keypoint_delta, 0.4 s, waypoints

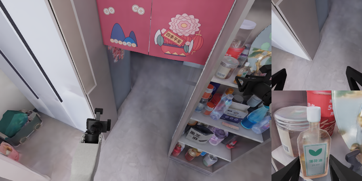R 504 414 481, -10 20 98, 99 -5 11, 43. L -216 737 444, -6 61 79, 99 12 -1, 89. Base. Camera 459, 0 72 69, 100 0 0

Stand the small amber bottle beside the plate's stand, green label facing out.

R471476506560538502547530478 L500500500 B500500500
